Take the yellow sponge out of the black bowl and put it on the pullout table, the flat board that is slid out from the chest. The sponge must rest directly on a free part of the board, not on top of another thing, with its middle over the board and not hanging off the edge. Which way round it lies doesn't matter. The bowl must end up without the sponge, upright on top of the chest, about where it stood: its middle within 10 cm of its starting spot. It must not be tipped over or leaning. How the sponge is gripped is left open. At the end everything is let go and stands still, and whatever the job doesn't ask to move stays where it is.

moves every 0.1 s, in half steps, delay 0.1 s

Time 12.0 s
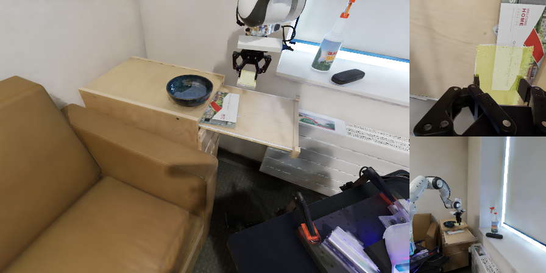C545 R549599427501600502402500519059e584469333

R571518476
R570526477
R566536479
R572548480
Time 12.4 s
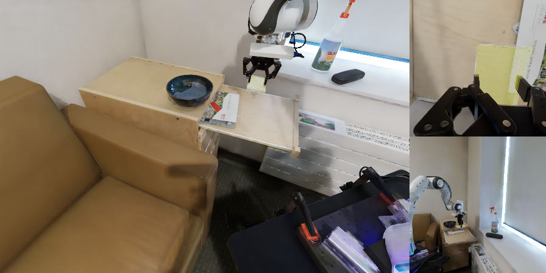C545 R559604427501600502402500519059e587470334

R556540482
R553552484
R548562487
R543568487
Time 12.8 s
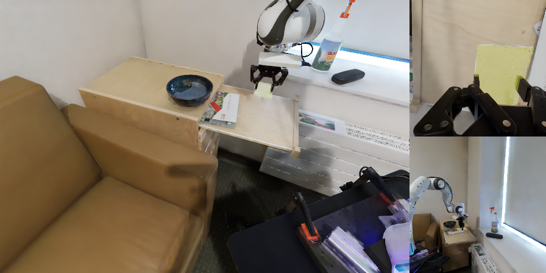C545 R568612426500600502402500519059e590472336

R539574487
R533574488
R523562492
R516550496
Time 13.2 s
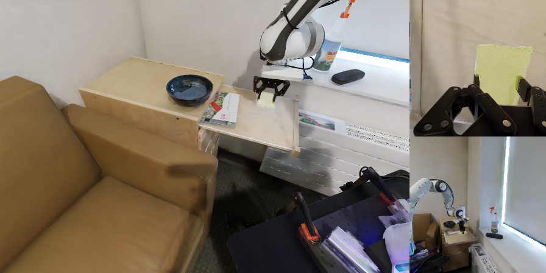C545 R572622424500600502402500519059e591477339

R510534501
R506524503
R507514505503498498531
R506506503503498498531
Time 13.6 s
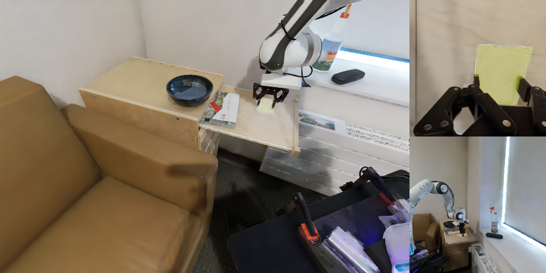C545 R572628424500600502402500519059e591481342

R508502502502500499531
R508500502502500499523
R507500501502500499515
R509500500502500499506
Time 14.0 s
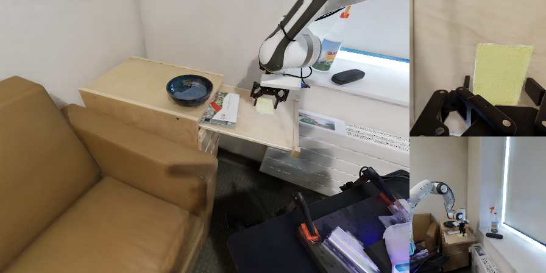C545 R572628424500600502402500519090e591481342

R506500499
R505500497
R502500496
R500500496
